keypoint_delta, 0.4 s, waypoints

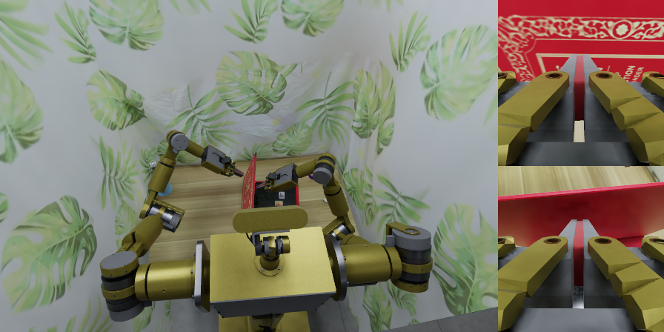R 22 1060 620, -69 72 11, 17 0 99, 0. L -70 1060 694, 71 71 -4, -5 0 -100, 0. Camera 1306, -2 82 57, 100 3 0

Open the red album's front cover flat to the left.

R493500502502500499502500499 L507501499499499498499499498
